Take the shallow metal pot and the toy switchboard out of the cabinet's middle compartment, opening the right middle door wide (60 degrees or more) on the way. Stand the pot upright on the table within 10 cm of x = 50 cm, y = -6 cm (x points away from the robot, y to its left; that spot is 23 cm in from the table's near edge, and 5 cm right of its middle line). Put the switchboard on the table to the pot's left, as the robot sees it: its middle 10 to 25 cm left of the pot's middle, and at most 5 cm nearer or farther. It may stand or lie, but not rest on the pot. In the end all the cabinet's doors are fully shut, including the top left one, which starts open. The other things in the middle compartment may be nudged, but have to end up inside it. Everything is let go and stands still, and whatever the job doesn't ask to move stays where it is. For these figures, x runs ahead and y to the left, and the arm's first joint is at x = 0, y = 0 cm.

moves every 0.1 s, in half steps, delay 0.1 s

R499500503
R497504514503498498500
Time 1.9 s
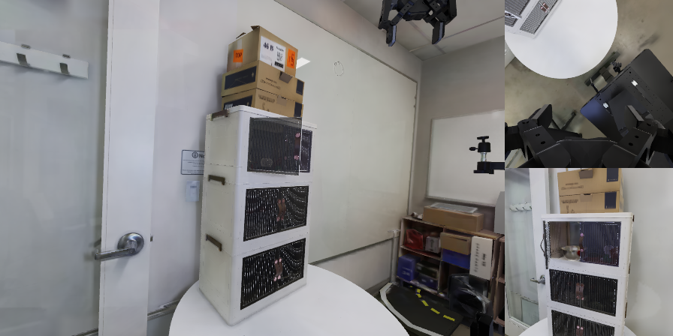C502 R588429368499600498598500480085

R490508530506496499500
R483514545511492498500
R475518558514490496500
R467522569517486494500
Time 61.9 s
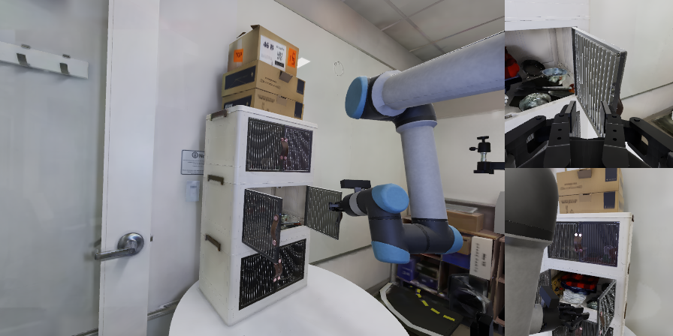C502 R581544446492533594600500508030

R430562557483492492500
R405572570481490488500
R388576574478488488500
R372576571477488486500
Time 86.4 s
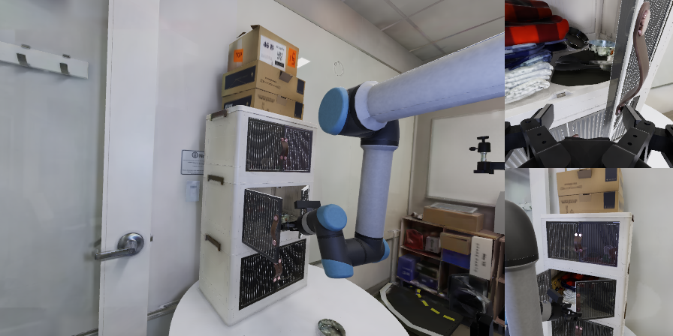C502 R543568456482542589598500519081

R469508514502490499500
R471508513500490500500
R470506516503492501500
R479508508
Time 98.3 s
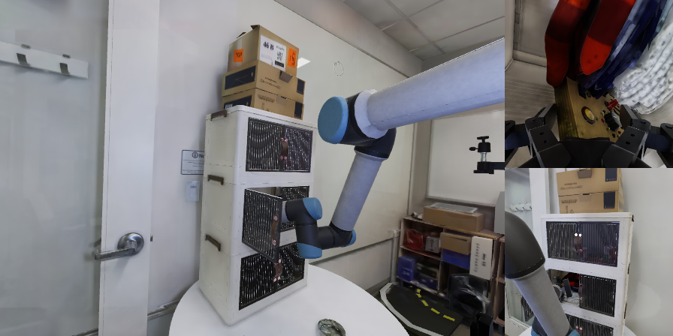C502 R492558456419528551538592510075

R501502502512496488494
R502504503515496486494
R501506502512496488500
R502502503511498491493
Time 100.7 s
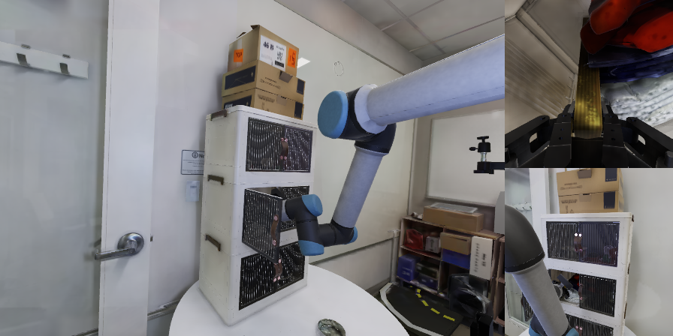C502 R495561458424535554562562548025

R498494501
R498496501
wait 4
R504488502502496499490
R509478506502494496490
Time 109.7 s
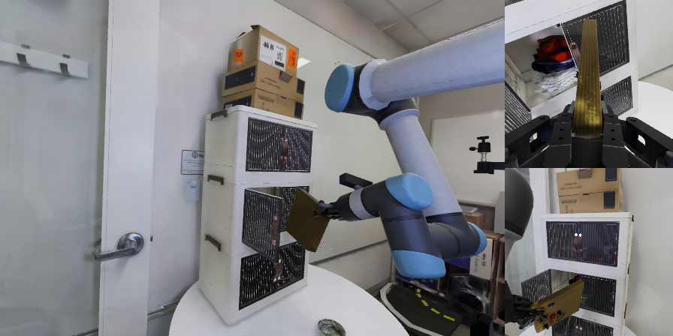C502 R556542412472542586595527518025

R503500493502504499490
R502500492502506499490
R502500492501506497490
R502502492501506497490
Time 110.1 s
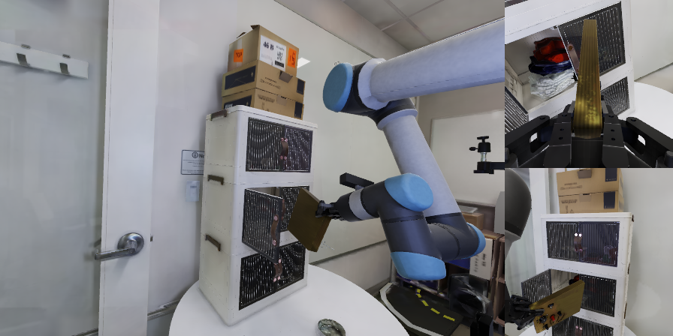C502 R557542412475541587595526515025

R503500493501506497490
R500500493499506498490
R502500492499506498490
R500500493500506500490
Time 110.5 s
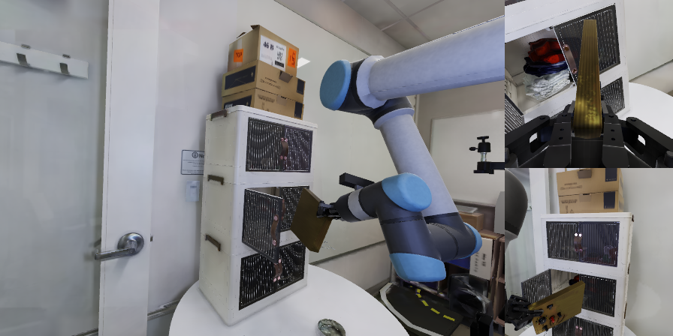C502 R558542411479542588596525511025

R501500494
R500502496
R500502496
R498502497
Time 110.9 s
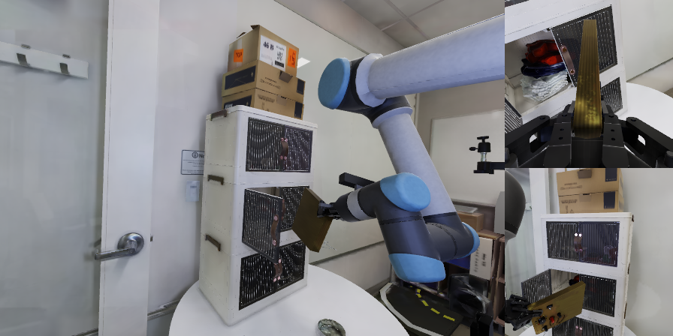C502 R558542410481541589597525509025

R498502497
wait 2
R499508498
R496526500496504500490
R488554503488508500490
R480582503484512501490
R475604501479516501490
R470622497478520499490
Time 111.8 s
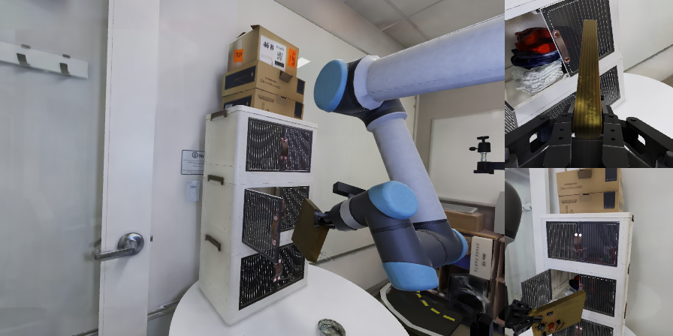C502 R556552411486547587597525502025

R467634492477524497490
R463642485480526494490
R460642477482528490490
R459636471485528488490
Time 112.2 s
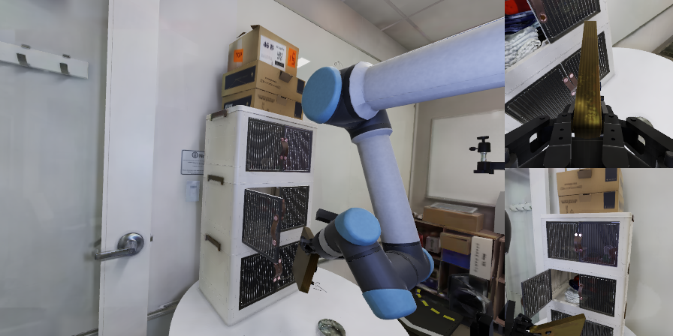C502 R550576409499559581596522484025

R459626464491526485490
R459614460497524483490
R457600456502522480490
R456586454506520480490
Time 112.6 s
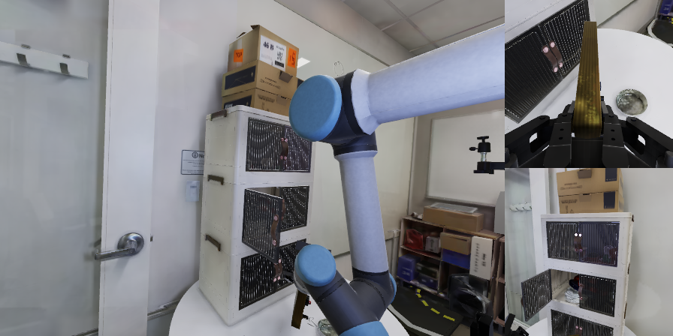C502 R542598403518562576594512468025

R457570453511516479490
R458556455514512480490
R460542459515510482490
R463530462514506484490
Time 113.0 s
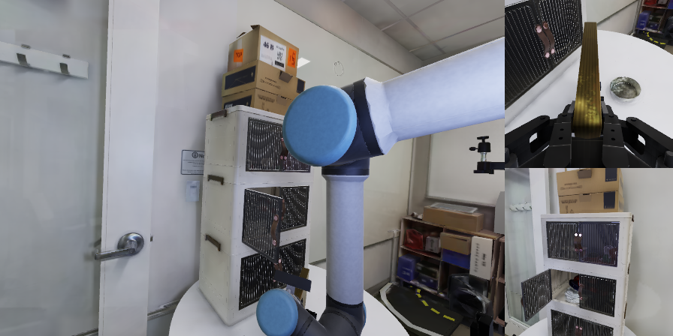C502 R534611395533554578591503459025

R468520468514504489490
R477514474511502491490
R485508483509502495490
R495504491
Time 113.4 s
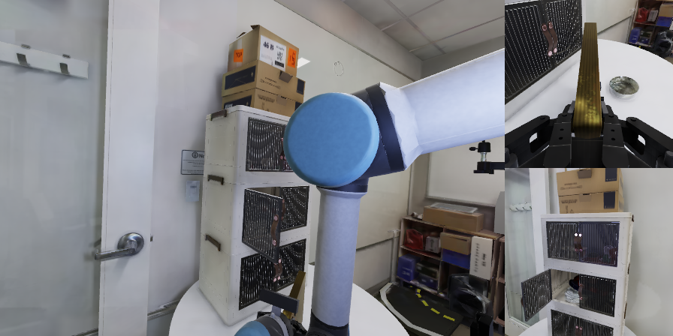C502 R529614389538545581590501457025

hold
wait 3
R502508499
R500514500501500497490
R500520500
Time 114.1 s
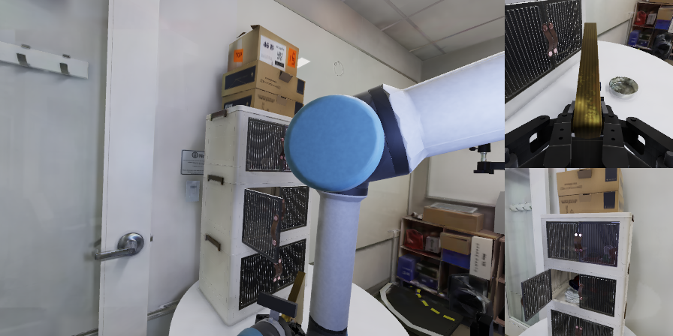C502 R528615389539544581590500457025

R500518500
R500516500502498499490
R500514500
R500512500
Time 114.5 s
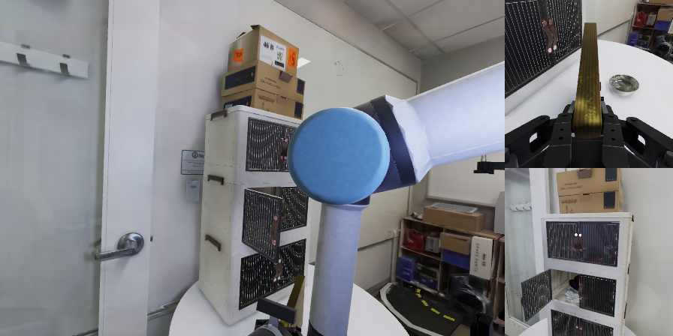C502 R528619389539543582590500457025

R500512500502500499490
R500510500
R499510498
R499508498
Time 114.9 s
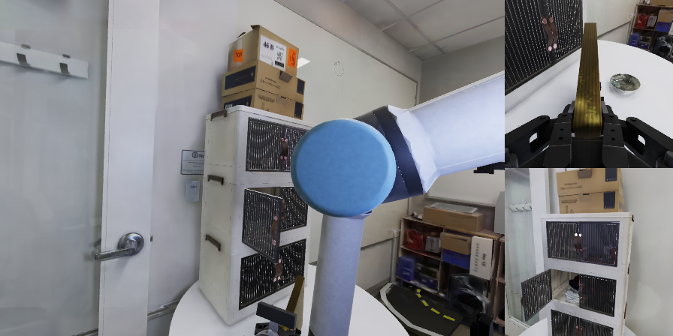C502 R528621389539542582590500457025

R499508498
R500506500502500499490
R500506500
R500506500
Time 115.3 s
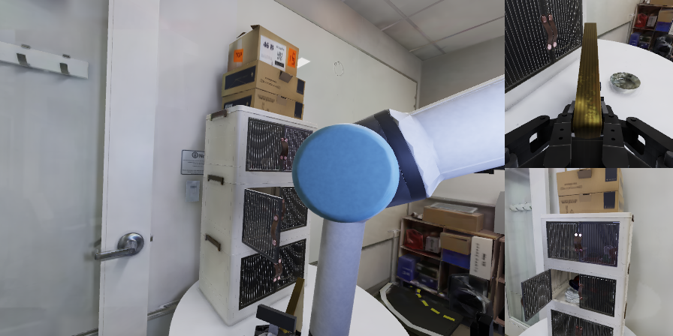C502 R528622389539541582590500457025

R500506500
R500506500
R500504500
R500506500
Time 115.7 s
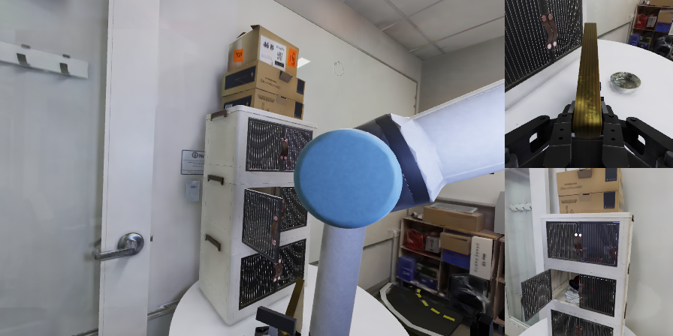C502 R528623389539541582590500457025

R500506500502500499490
R500506500
R500504500
R500504500
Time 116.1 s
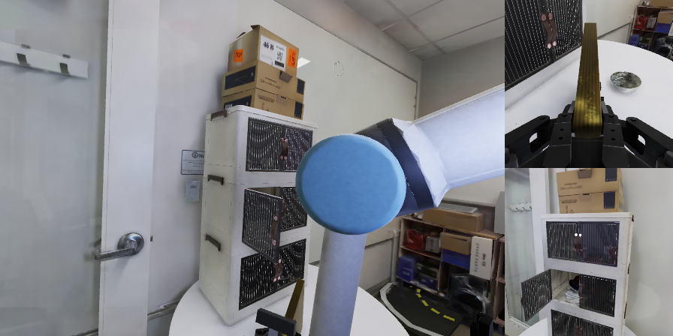C502 R528624389539540583590500457025

R499504498
hold
hold
hold
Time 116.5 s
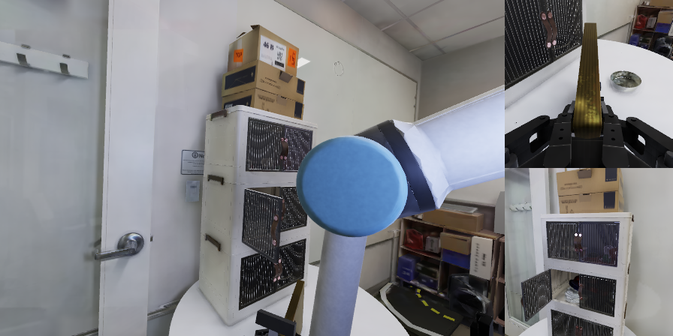C502 R528624389539540583590500457025

hold
R500500500502500499531
R500500500502500499531
R500500500500500500531
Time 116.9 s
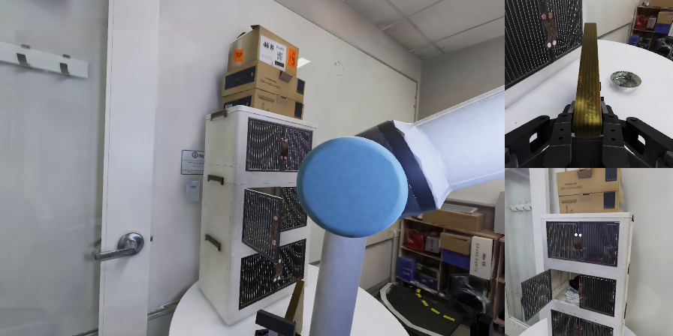C502 R528624389539540583590500457029

R500502500498500501522
R498500501500500500510
hold
hold
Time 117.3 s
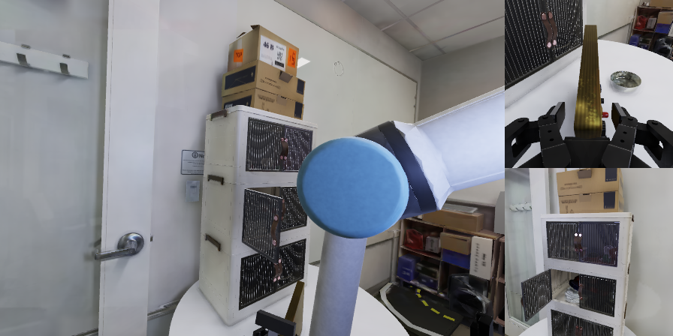C502 R528624389539540583590500457056

hold
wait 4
R499492494
R495482489
R492472484
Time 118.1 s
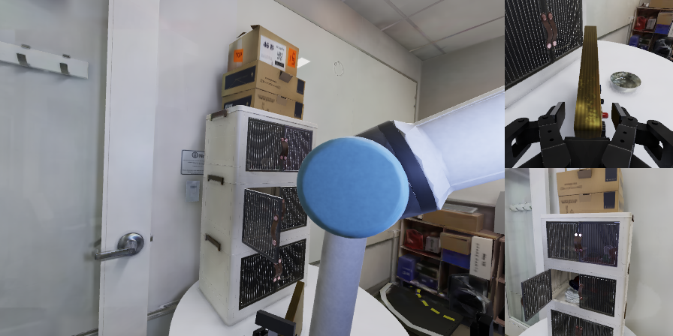C502 R528624388539540583590500457056

R488468484
R488468484
R488468484
R488468484
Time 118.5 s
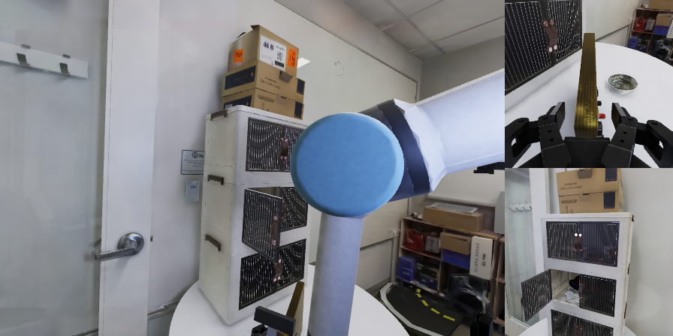C502 R527619385540540583590500457056

R489476490
R489476490
R488474488
R485468483
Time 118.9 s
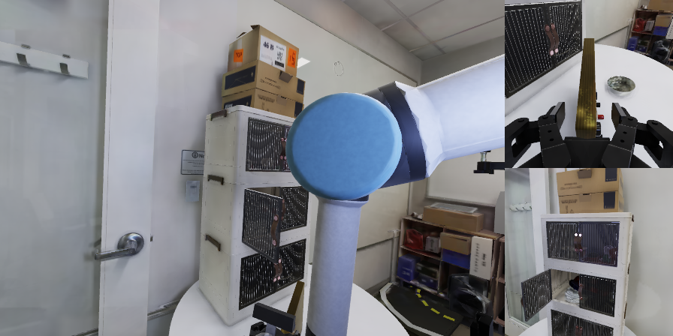C502 R526615383540540583590500457056

R485468483
R486468485
R488466484
R486466485
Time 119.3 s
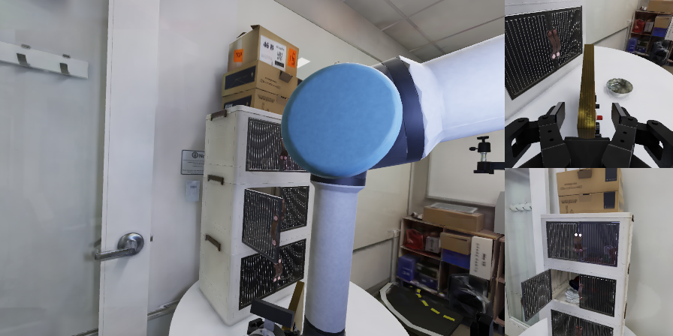C502 R525611380540540583590500457056

R488476488
R492486495
R494494499
R496494500
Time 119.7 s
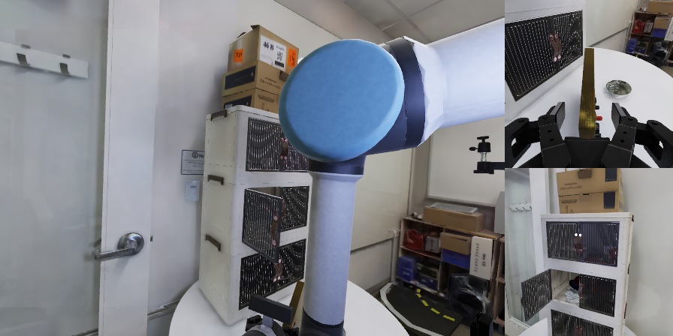C502 R524608378540540583590500457056

R494494501
R494494501
R496496500
hold
hold
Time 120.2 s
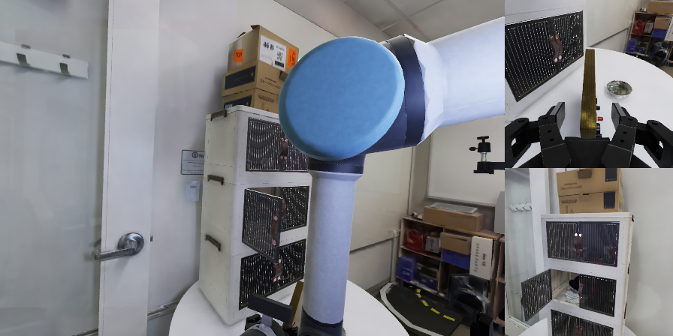C502 R523607378539540583590500457056

hold
R501500502498500501500
R505502504494500501500
R510504508489498502500
R513504513486494504500
R514504519483490506500
R514500522479486508500
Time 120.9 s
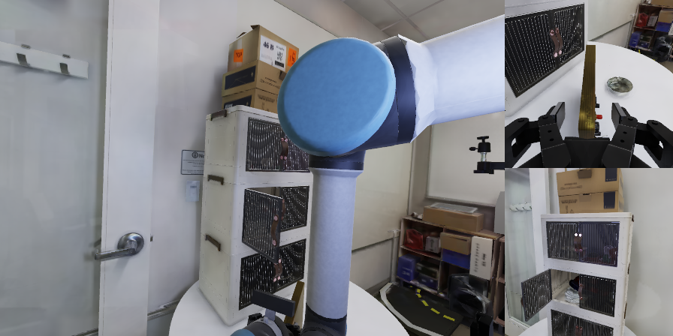C502 R524607379537546581591499460056

R511496526476482507500
R508488528479478508500
R504478530482472509500
R500466531487466510500
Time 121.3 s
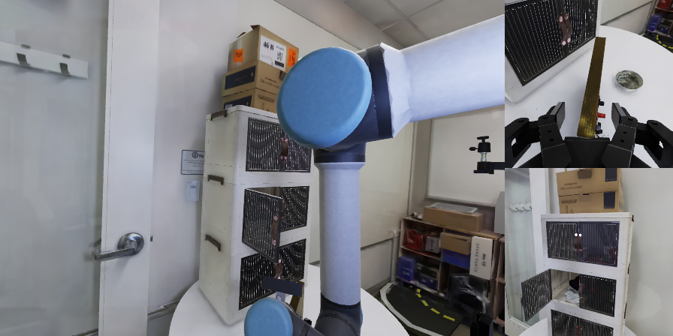C502 R526606384524558578596499471056

R498454532492462510500
R496442531498460508500
R494432529502458508500
R494422525510456505500
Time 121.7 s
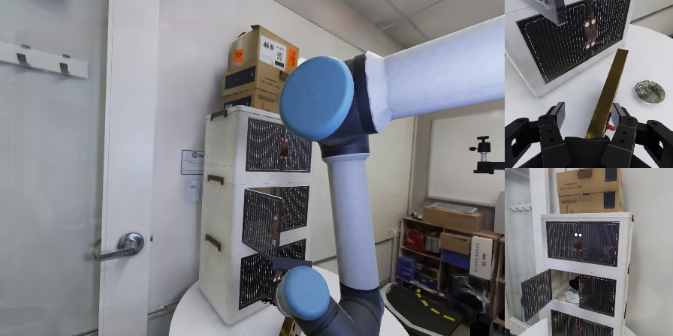C502 R525597389502562578600503495056

R496416521515458505500
R499414517520462502500
R499416514522466501500
R501422509522470498500
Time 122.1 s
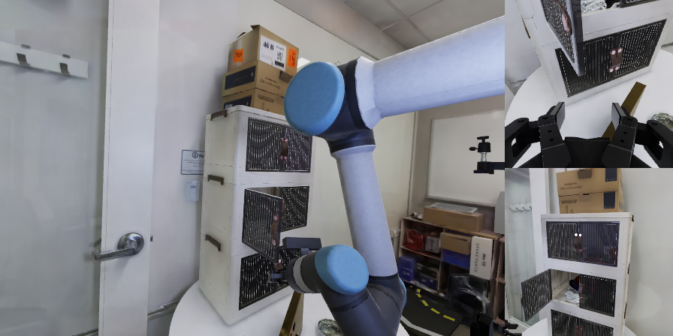C502 R524582392479554581598505521056

R503432505520476497500
R504448502515482498500
R502468503511490498500
R502486503504496500500
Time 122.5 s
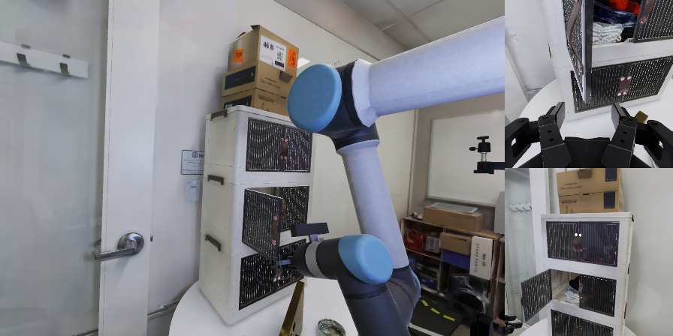C502 R524571393468545583593500536056

R502496503
hold
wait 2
R500500512
R499500524
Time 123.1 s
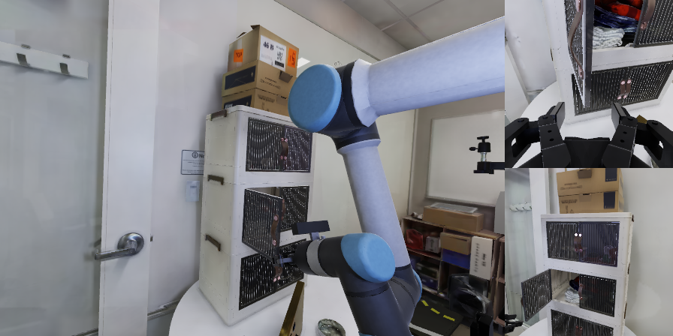C502 R524570393467544584593500537056

R495500534
R493500535
R493500535
R495502534
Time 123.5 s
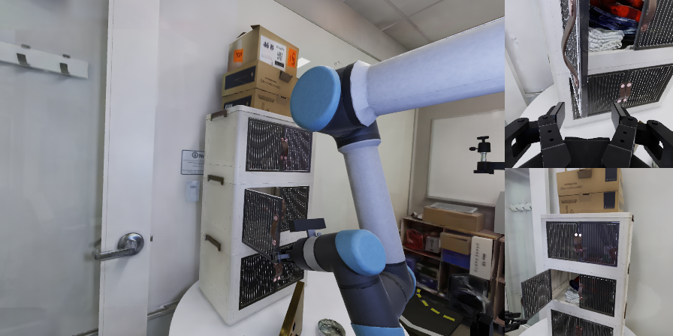C502 R523570398467544584593500537056

R496502528
R506500525500498500508
R516500523500498500508
R525500525503498501507
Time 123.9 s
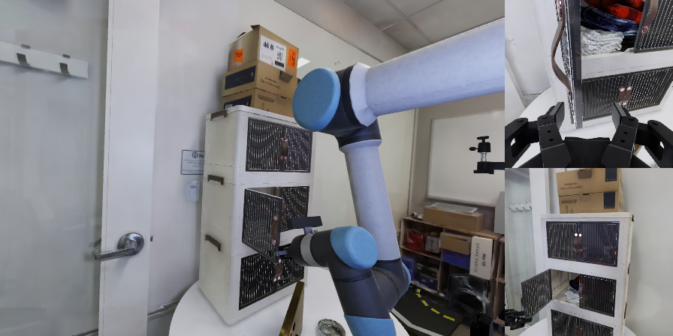C502 R523570403467544583593500537060

R526500524
R527502521
R527504521499498498500
R526506519
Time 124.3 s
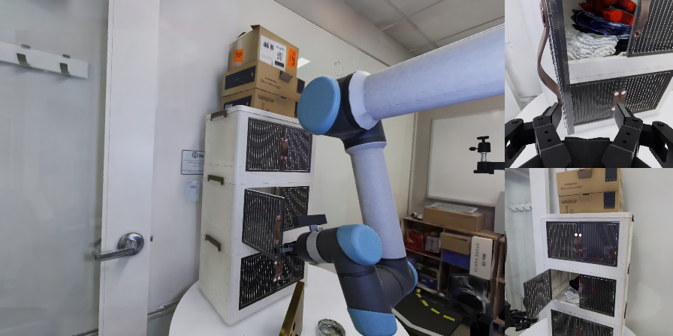C502 R528569408466543584593500538063

R527506521
R518504510
R517504513500498500506
R517506516500498500506
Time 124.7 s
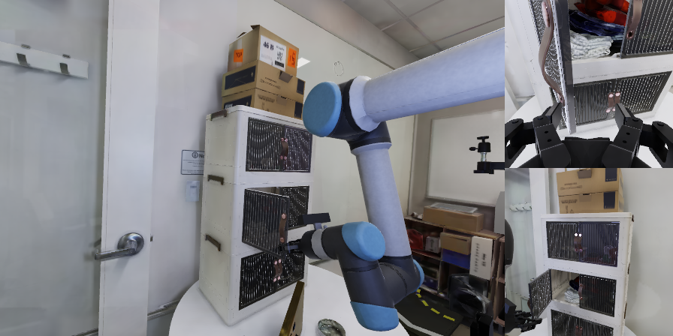C502 R531569411465543583592500539064

R522506524500498500505
R522506524
R522506524500498500500
R520506525
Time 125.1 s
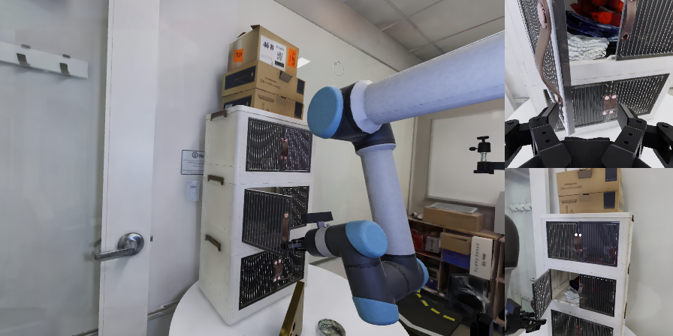C502 R535569415464542583592500540069

R520506525
R520506525
R514504515
R510504517500498500507
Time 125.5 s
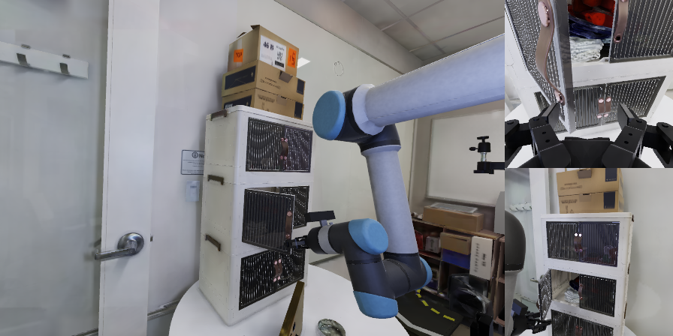C502 R538569420464542583592500540069

R509504523500498500507
R513504532500498500506
R512504530
R512502530500498500500
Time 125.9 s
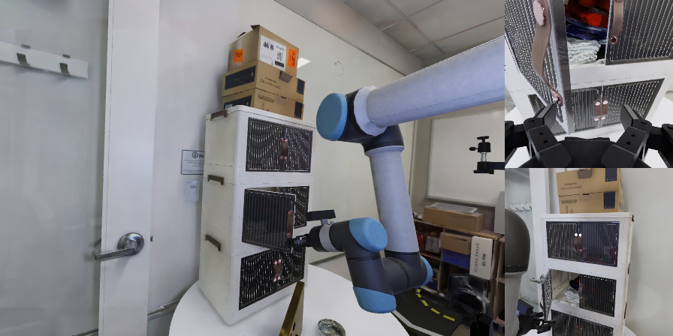C502 R540569424463542583591500541076

R512502530
R513502532
R511502533500498500500
R507500524
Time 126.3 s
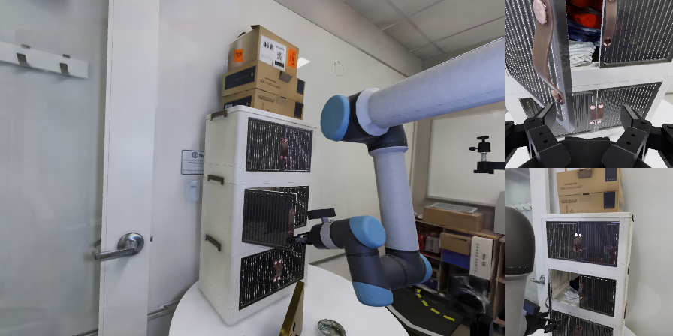C502 R542570430462542582591500542076

R503500524501498502506
R501500525501498502506
R502502534500498500506
R502504534
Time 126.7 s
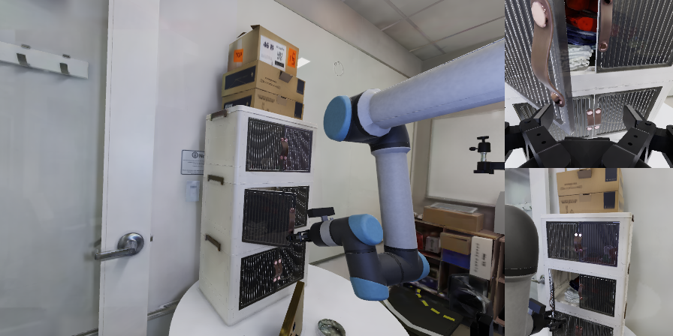C502 R542569434460541582590500543082

R500502535
R500500535501498502500
R502500534
R503500536
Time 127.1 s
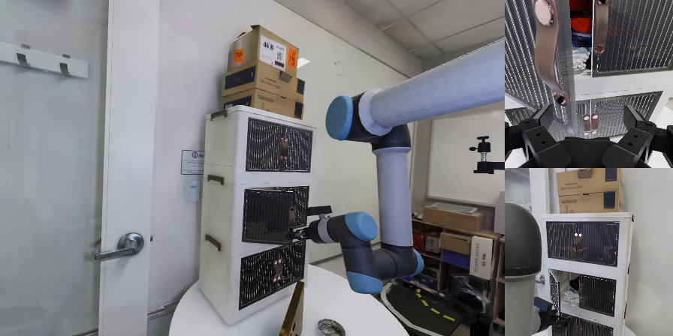C502 R542569440460541582590500544083

R498502532499498498500
R492502533
R489500532
R488500533500498500500
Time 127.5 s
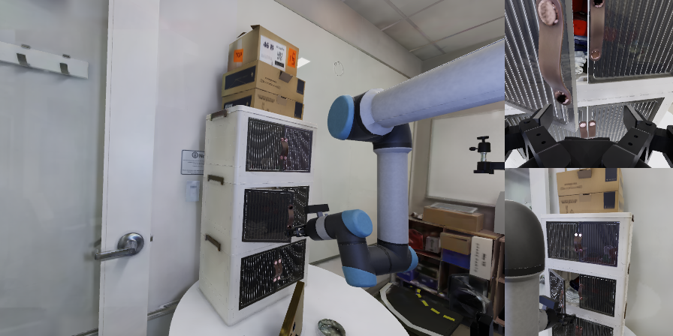C502 R542569446459541581589500545083

R487500532
R487500532
R489500532501498502500
R488498531
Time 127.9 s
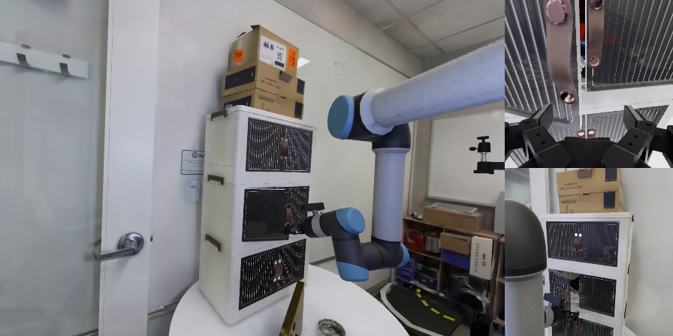C502 R540569452458541581589500546083

R482500528500496500500
R479502523
R474502523
R474500523
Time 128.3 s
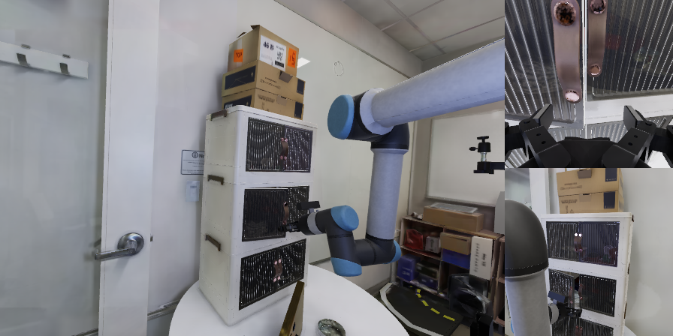C502 R537569457457541580588500547083

R474500523500496500500
R473502521
R473502521
R473504521
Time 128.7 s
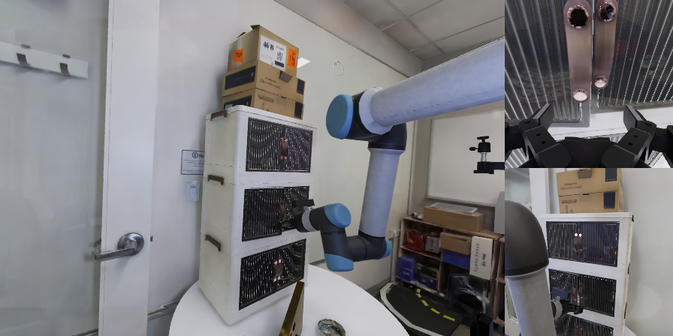C502 R533568461455540580587500549083

R481506514
R486508508
R500500493
R508494483
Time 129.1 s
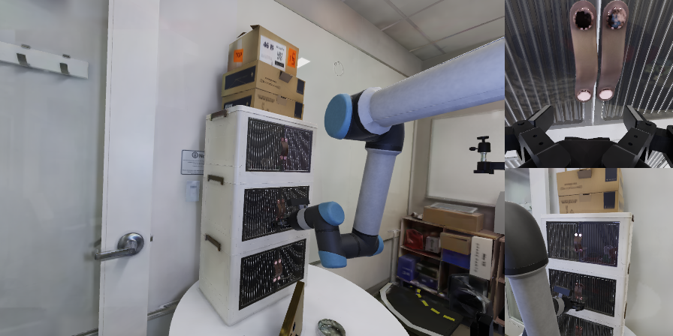C502 R530568464455540580587500549083

R515486474
R516484476
R517482478
R515482479
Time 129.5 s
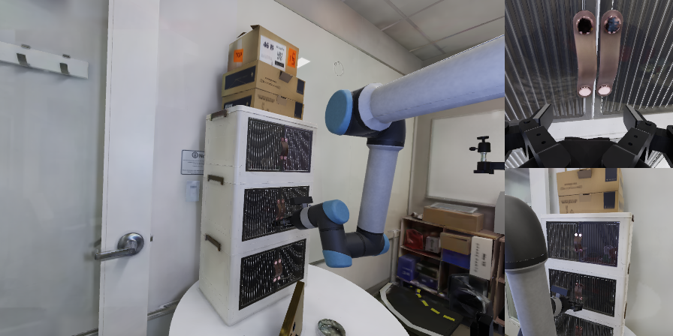C502 R532566460455541580587500549083

R516482481
R517480478
R513486487
R512486485
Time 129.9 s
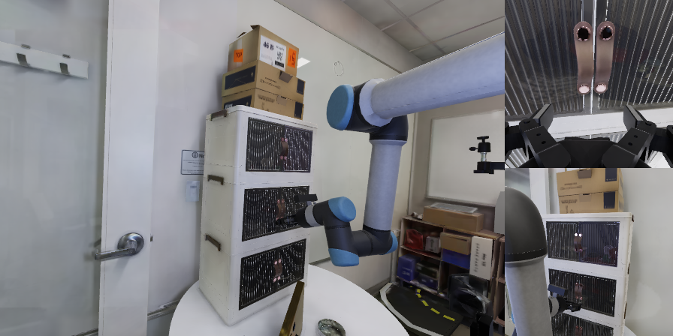C502 R535563456455541579587500549083

R512486485
R518480480
R516480481
R518480480
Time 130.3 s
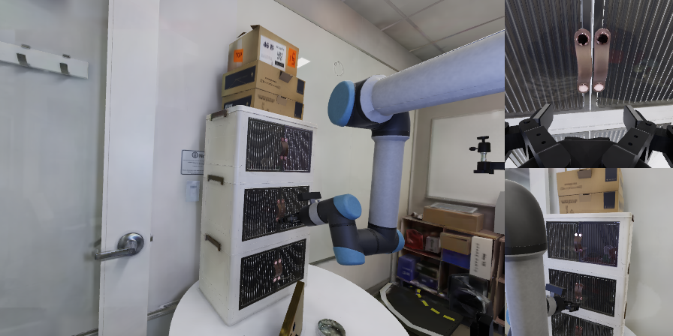C502 R537560453455541580587500549083

R515480479
R518480480
R518480480
R513486487
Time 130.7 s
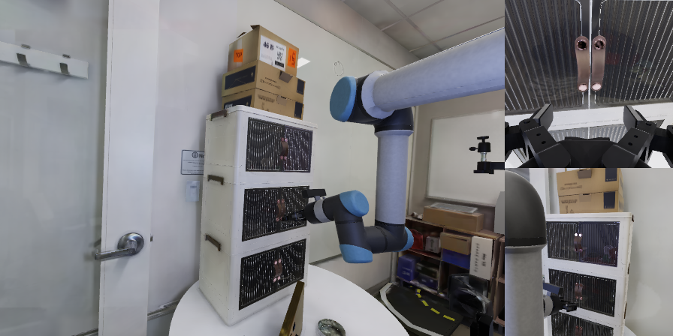C502 R540556449455541580587500549083

R506494494
hold
hold
hold
